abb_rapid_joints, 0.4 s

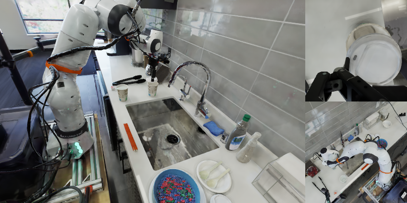R joints 12 29 25 -103 -13 128 -124, 531 368 154, -4 3 -100, -25 -97 -2, 79. Camera 129 -602 657, 33 76 -56, 93 -36 5
MoveAbsJ [11.6,28.5,25.1,-102.8,-12.7,127.9,-124.3], vmax, fine, tool0;
g_MoveTo 78.6;

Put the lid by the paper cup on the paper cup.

MoveAbsJ [13.7,31.1,23.3,-101.6,-16.2,129.8,-121.3], vmax, fine, tool0;
g_MoveTo 60.2;
